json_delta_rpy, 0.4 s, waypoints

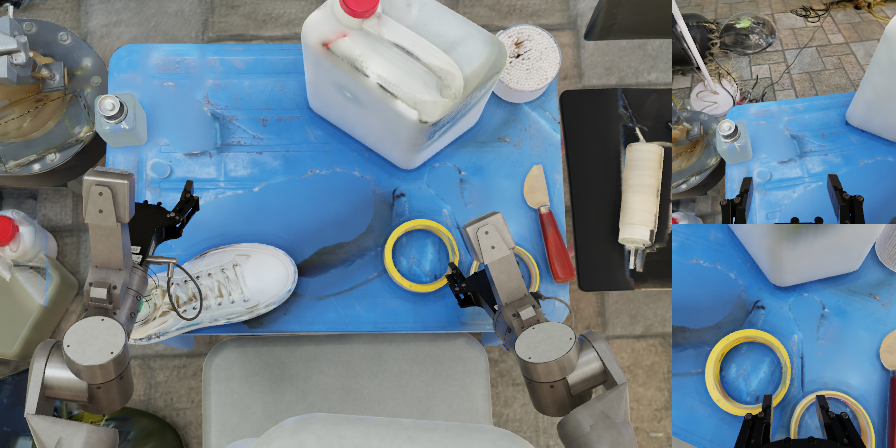R 282 -166 63, 55 21 -81, 36 -93 1, 41. L 365 224 215, 81 -14 -57, -15 -99 2, 70. Camera 124 19 1271, 18 -1 -98, -3 -100 0

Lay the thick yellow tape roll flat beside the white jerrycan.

{"right": {"position": {"x": 26.2, "y": 13.1, "z": 4.4}, "rotation": {"roll": 0.1, "pitch": -0.2, "yaw": 0.7}, "grip": 0.60}}
